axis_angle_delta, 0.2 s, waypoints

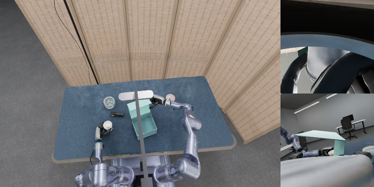R 519 -50 218, -30 95 10, 90 32 -30, 103, tips -17 67 142, -21 155 144, -31 82 98, -43 82 79, -60 84 69. L 403 289 68, 66 -75 9, 75 65 -9, 64, tips 1 78 136, 12 129 156, 20 80 98, 33 81 79, 48 86 68. Camera -102 9 1342, 54 0 -84, -4 -100 -2

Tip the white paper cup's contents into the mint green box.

right position: 0.0 0.0 0.0; rotation: -0.15 -0.57 -0.81 0.1
left position: 0.1 0.1 1.8; rotation: -0.13 0.60 0.79 0.1; gripper: 6.0; thumb: 0.0 0.0 0.0; index: 0.0 -0.1 0.0
